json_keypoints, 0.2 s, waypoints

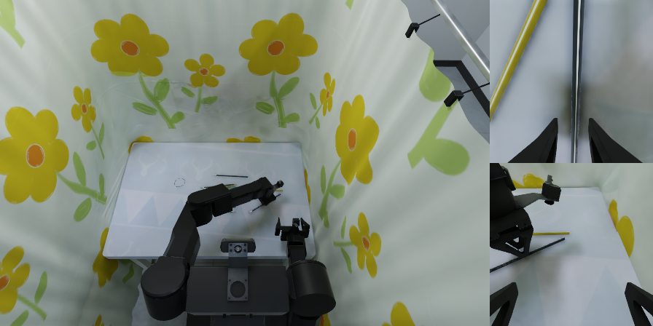R 331 -227 104, 93 0 -35, 0 -100 -2, 99. L 459 -121 24, 1 -6 -100, -84 -55 3, 27. Camera -105 -10 1269, 54 -1 -84, 0 -100 1
{"right": {"points": [218.4, -227.2, 146.4, 330.6, -167.2, 104.7, 330.6, -286.1, 102.9]}, "left": {"points": [458.3, -113.6, 144.2, 439.7, -134.2, 25.1, 479.2, -108.5, 23.8]}}

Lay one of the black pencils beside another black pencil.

{"right": {"points": [218.1, -227.3, 146.2, 330.3, -167.3, 104.6, 330.3, -286.1, 102.7]}, "left": {"points": [457.1, -114.6, 142.0, 438.4, -135.5, 22.8, 479.7, -109.8, 21.8]}}
